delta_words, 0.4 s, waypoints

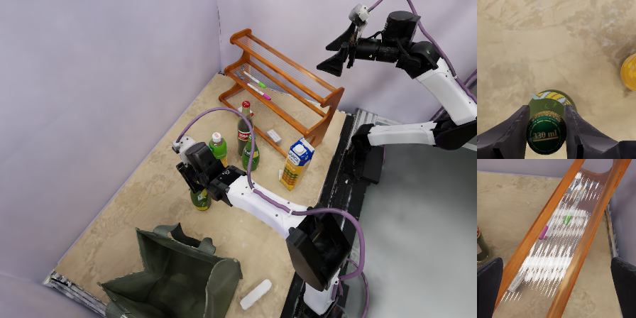R 274 476 718, -88 17 45, 43 -11 89, 90. L -146 702 403, -55 63 54, 70 1 71, 29. Camera 874, 0 83 56, 100 0 0

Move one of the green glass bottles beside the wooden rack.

R right 0 L right 9 up 78 away 9 tipaway 3 cw 2 tipleft 3 close 29
